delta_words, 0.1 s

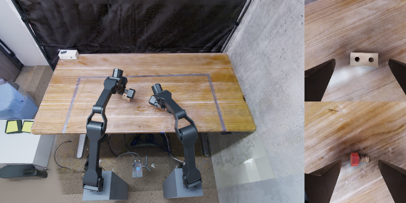R 99 943 541, 16 94 30, 88 0 -47, 61. L -175 903 630, 15 91 39, 94 0 -35, 86. Camera 980, 2 85 53, 100 -2 0

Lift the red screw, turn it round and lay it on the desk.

R down 5 away 1 tipaway 0 open 1 L right 1 up 1 near 5 tipnear 1 cw 1 open 1
